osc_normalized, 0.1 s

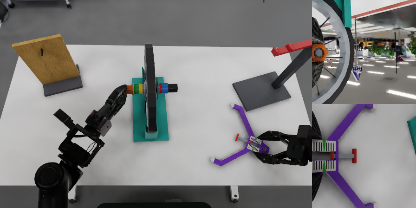R 393 -360 13, 29 64 -71, 91 -41 1, 54. L 532 114 162, 84 -54 4, -5 -1 100, 28. Camera 154 26 861, 43 -2 -90, 1 -100 3

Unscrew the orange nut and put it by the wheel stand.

[0.000, 0.000, 0.000, 0.000, 0.000, 0.000, 0.72, 0.003, 0.004, 0.008, -0.003, -0.004, 0.003, 1.00]
